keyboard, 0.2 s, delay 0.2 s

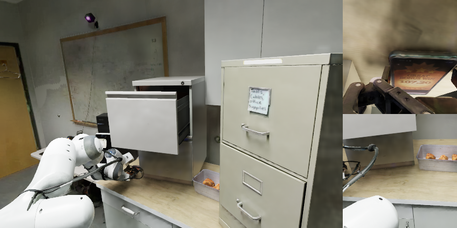R -331 745 1297, 15 77 62, -97 1 22, 88. Camera 755, -1 23 97, 100 4 0

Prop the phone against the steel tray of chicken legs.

-
